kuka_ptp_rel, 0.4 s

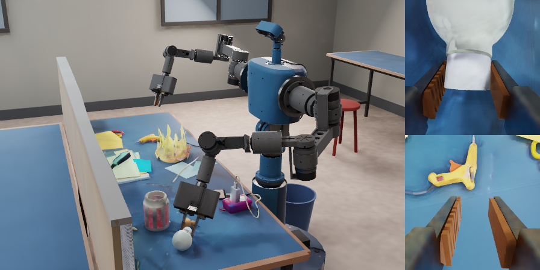R joints 10 -5 -90 108 78 -41, 387 -536 172, 38 28 -88, 60 -80 0, 19. L joints 8 52 -69 130 -74 82, 559 471 33, 45 39 -80, 82 -54 19, 30. Camera 950 1675 828, -32 -88 -34, -94 35 0

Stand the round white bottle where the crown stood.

R: GRIP(20.2)
L: PTP_REL {A1 -11.68, A2 -1.45, A3 -2.20, A4 -7.19, A5 -8.49, A6 5.45}
L: GRIP(21.9)
